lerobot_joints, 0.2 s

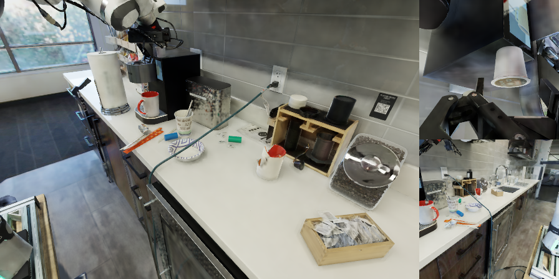R joints 8 15 20 -92 21 152 -37, 717 371 388, 53 54 -66, -72 70 -1, 68. Camera 248 -580 519, 54 66 -53, 78 -63 2
{"j1.pos": 7.8, "j2.pos": 14.9, "j3.pos": 19.8, "j4.pos": -92.0, "j5.pos": 20.8, "j6.pos": 151.6, "j7.pos": -37.0, "grip.pos": 77}

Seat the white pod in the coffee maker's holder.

{"j1.pos": 8.5, "j2.pos": 19.0, "j3.pos": 20.5, "j4.pos": -88.3, "j5.pos": 20.5, "j6.pos": 152.7, "j7.pos": -37.7, "grip.pos": 77}
